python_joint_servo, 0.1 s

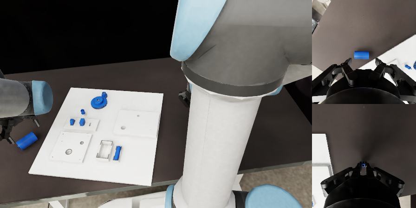R joints -195 -81 133 -142 -90 1, 431 -225 37, 0 -1 -100, -26 -96 0, 11. L joints -184 -85 132 -137 -90 -45, 412 352 63, 0 0 -100, 66 -75 0, 79. Camera -127 -14 708, 67 -8 -74, -15 -99 -2
right.servo_j([-3.399, -1.414, 2.318, -2.483, -1.578, 0.012])
right.gripper.move(0.011)
left.servo_j([-3.220, -1.488, 2.304, -2.383, -1.574, -0.792])
left.gripper.move(0.079)

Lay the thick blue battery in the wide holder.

right.gripper.move(0.000)
left.servo_j([-3.204, -1.478, 2.294, -2.388, -1.572, -0.758])
